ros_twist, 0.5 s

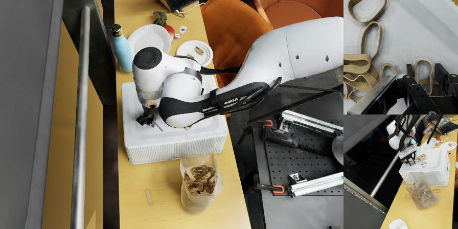R 727 -46 167, 0 0 -100, 65 76 0, 38. Camera 656 355 1009, 2 -45 -89, -100 -4 0

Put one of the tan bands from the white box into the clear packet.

twist: {linear: {x: -0.001, y: -0.001, z: 0.005}, angular: {x: 0.00, y: 0.00, z: 0.00}}
gripper: {position: 0.000}
